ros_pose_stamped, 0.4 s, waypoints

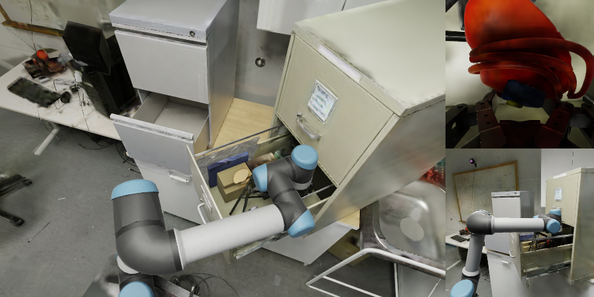R 510 -392 233, 1 -11 -99, 74 -67 8, 56. Camera 19 -301 1102, 57 23 -79, 39 -92 1
pose: {position: {x: 0.5102, y: -0.3917, z: 0.2329}, orientation: {x: 0.913, y: 0.405, z: -0.015, w: 0.052}}
gripper: {position: 0.0560}

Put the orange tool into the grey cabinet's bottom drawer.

pose: {position: {x: 0.4818, y: -0.3778, z: 0.3688}, orientation: {x: 0.925, y: 0.362, z: -0.027, w: 0.116}}
gripper: {position: 0.0158}
